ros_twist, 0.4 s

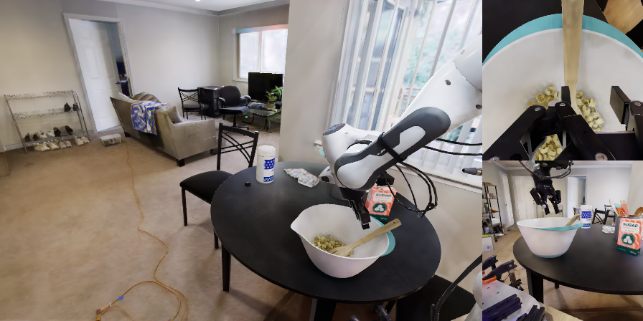R 382 -44 208, -15 -40 -90, -93 36 0, 45. Camera -98 523 706, 87 -26 -41, -29 -96 1

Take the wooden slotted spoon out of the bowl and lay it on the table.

twist: {linear: {x: 0.001, y: 0.001, z: 0.001}, angular: {x: 0.00, y: 0.00, z: 0.00}}
gripper: {position: 0.045}
